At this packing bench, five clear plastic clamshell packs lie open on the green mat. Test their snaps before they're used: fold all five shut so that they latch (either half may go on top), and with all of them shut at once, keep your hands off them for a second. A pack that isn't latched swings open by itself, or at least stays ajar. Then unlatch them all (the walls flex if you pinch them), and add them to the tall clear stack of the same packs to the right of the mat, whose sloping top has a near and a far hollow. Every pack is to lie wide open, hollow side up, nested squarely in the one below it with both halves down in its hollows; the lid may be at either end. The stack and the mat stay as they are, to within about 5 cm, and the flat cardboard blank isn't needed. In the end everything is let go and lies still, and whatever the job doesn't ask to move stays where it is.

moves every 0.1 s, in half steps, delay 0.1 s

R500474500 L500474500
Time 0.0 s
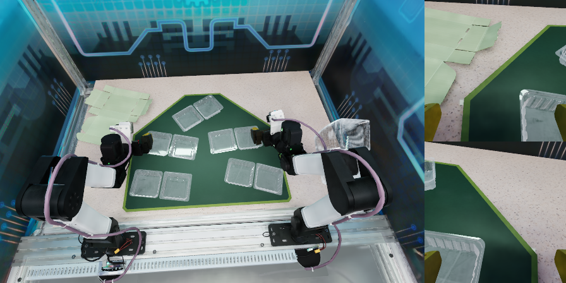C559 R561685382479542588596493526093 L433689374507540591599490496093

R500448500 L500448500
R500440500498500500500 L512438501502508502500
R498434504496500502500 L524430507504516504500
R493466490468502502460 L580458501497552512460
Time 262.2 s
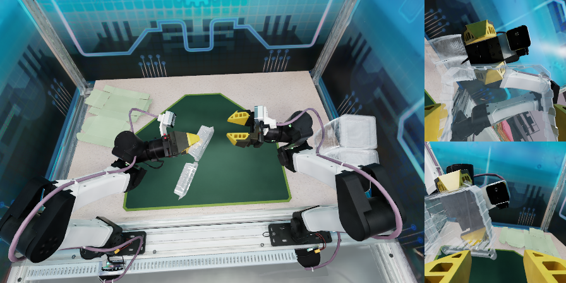C559 R517636344401490503505479598042 L500637335597485517494409459083

R477484517502504506500 L499468520459490489490
R491488519500508504500 L499474516476492493490
R499492520496510504500 L499474512492492496490
R499496518496508502500 L499472510500492496490
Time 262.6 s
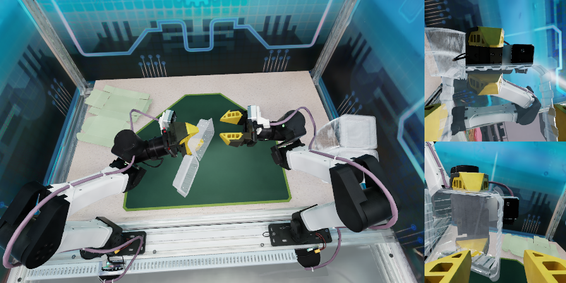C559 R513634344401487499502476597042 L500636337596486522490402482083

R499498518494508502500 L500470508504492496490
R499500518494508502500 L500470508506494498490
R499500516494506502500 L498474506506494498490
R499500512494504500500 L498482504506496498490
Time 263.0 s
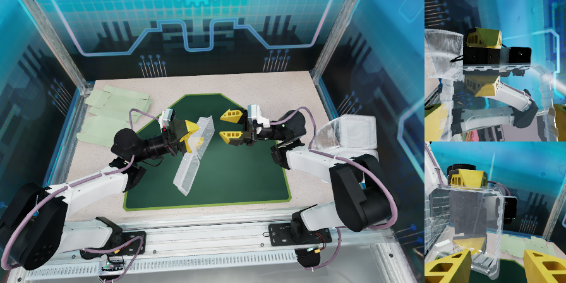C559 R513634345401486501505477597042 L500634338596485524489402483083

R500500506 L500496502
hold
R500504500
R500504500
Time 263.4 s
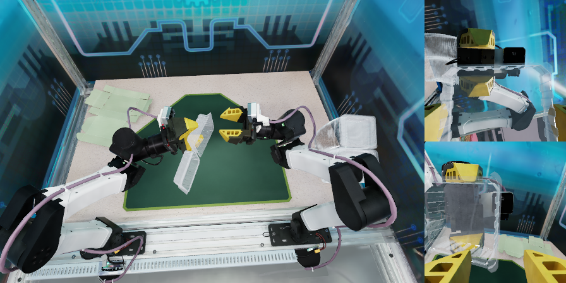C559 R513634346401486503506477597042 L500632338595484525488402482083

hold
hold
hold
hold
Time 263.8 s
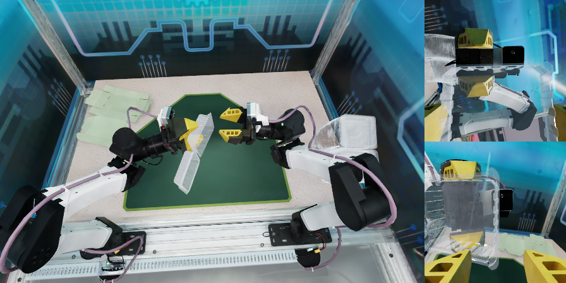C559 R513634346401487503506479598042 L500632338595484525488403481083

R500498496
R500498496
R482494497
R464492496
R448488497
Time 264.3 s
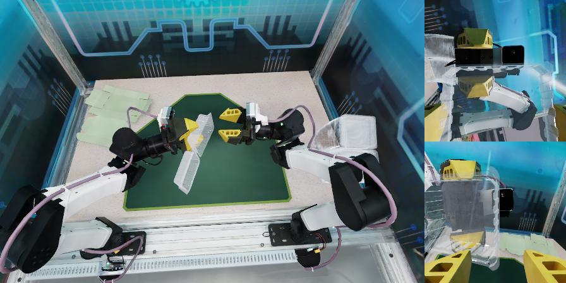C559 R511634346401487502505480598042 L500632338595484525489403480083

R444490503
R463498510504506500500
R481508515502508500500
R493516518500508498500
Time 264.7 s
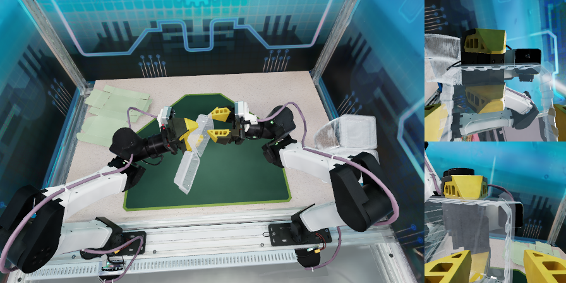C559 R504631344401486500504479598042 L500632338595484525489403480083

R495516514
R496514508
R496512506
R496510504
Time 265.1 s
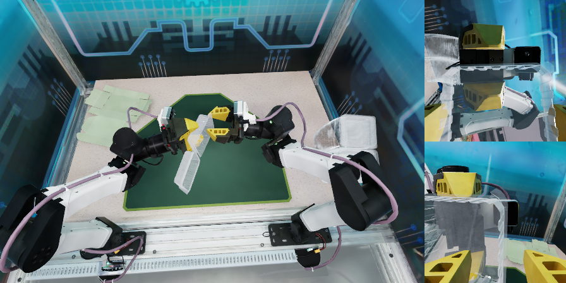C559 R504631345401486503506479598042 L500632338595484525489403481083

R498508502
R500504500
hold
hold
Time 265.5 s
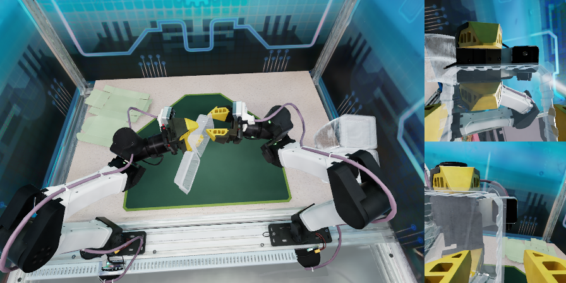C559 R503632346401486504506479597042 L500632338595484525489403481083

hold
R500502500500500500460
R500502500500498500460
R500502500500498500481
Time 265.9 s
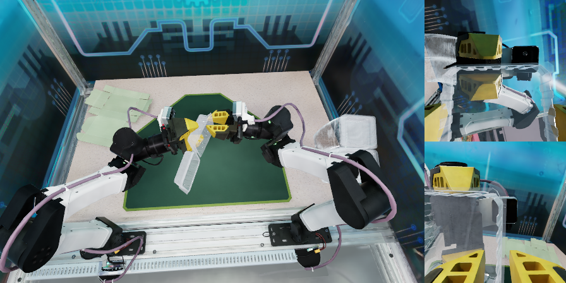C559 R503632346401486504507479597012 L500632338595484525489403481083

R500502496
R500502496
R500502496
R500502496
R500502496
hold
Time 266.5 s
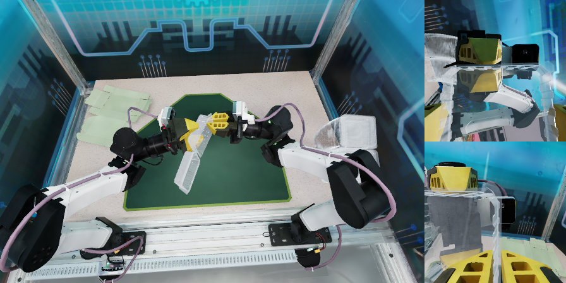C559 R503633346401486504507479597005 L500633338596484525489403481083

hold
L498498500500500500514
L498498500500500500511
L498498500500500500508
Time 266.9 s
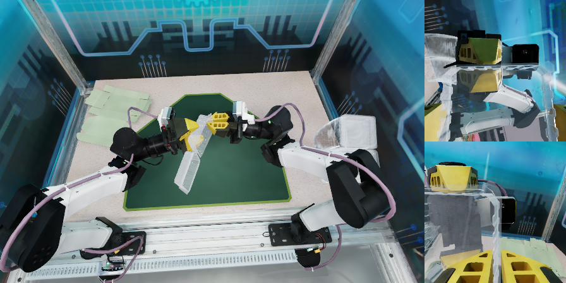C559 R503633346401486503506479598005 L500633338596484525489403480088

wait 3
L492500498498498500500
R502498500 L488500493
R524502499 L459506485500490498500
R546506499 L429510476502482498500
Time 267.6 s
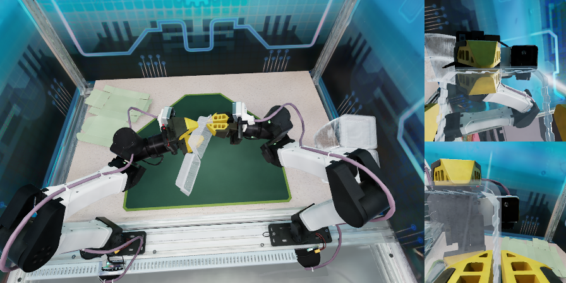C559 R503633345401487502505479598005 L500632338595484525489403481092

R577504513494512498496 L408526496513470511500
R601500526488522493496 L408542523521464523500
R620484537477540489496 L414582569529456558500
R629486548463552484496 L414622599529450584500
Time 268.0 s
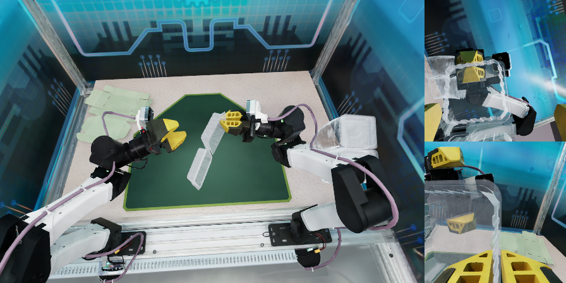C559 R516633350401488511514478597005 L486629339590481538495406466092

R637506546447562483496 L406632591528456598500
R641522547437568484496 L400618568530466602500
R654528537426578490496 L391616542524476602500
R665530524422586493496 L387616519518484601500
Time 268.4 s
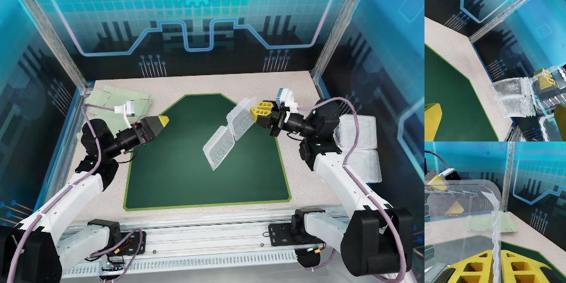C559 R538629357410499543543493590005 L470641354580507560542421454092

R674532501416594505496 L384608489512496601500
R677536483413598513496 L386598465508506601500
R675540456412602529496 L399586444504514592500
R668538436413606541496 L412578429501520584500
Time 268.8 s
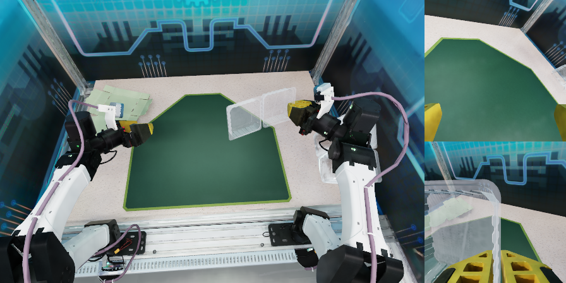C559 R567629359441519579581518556005 L451652357563534569576455453092

R651536417421606553496 L429568410498528574500
R638528408430606562496 L440558398496534568500
R622526401442608571496 L456546395493536556500
R612522397451608573496 L470540394489536547500
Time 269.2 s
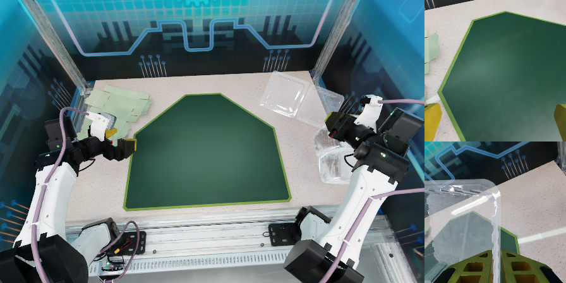C559 R595631349484541590588547494005 L436658349551553568583488446092

R607518384465618582496 L491534413486530529500
R606512372477628587496 L506528432487524515500
R587514387485616581496 L515522451486516505500
R564514408490598572496 L514518461488510501500
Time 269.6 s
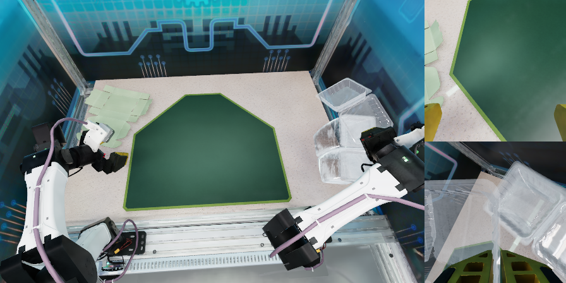C559 R616631331523555580546567441005 L432661341548562562578502437092

R531520448493560556496 L512512469488506497500
R511524477495532542496 L512510471488504497500
R502530494498516532496 L512510475490502495500
R500530500501508524496 L509506481492500496500
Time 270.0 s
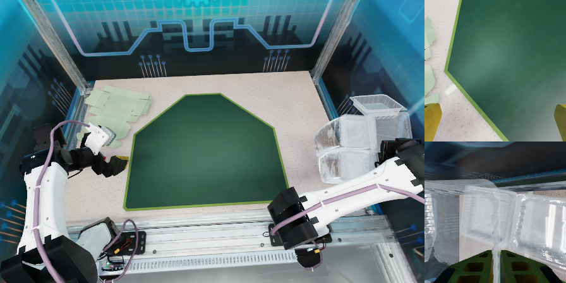C559 R623634324529566570508571430005 L433662339549564559576502435092

R498522500501506516496 L507506486494500496500
R494520500501504514496 L504506492494500496500
R492514500501504510496 L502506496
R492512500501504510496 L502504498
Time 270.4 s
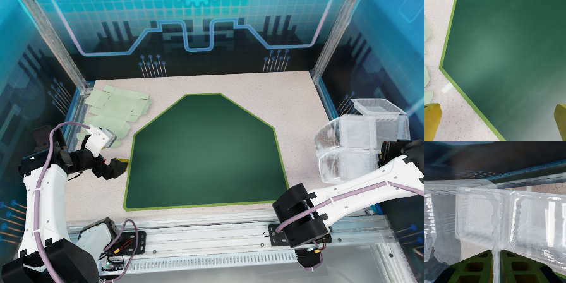C559 R624637324526568569502571429005 L434662337550565558576500434092

R492512500502504508496
R492510500502504508496
R494510500502504508496
R494506500502502506496
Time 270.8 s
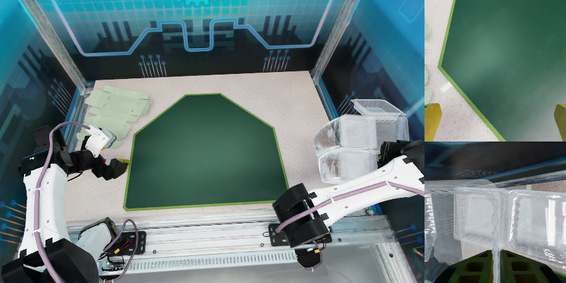C559 R624637324525568568500571429005 L434662337550565557576500435092

R494502500
R494500500
R494500500
R496500500
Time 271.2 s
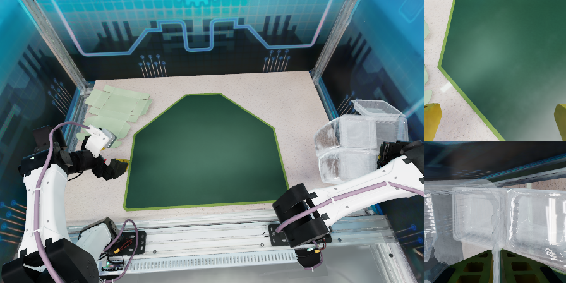C559 R624638324525569568498571429005 L434662337550565557576499435092

R496500500
hold
hold
hold
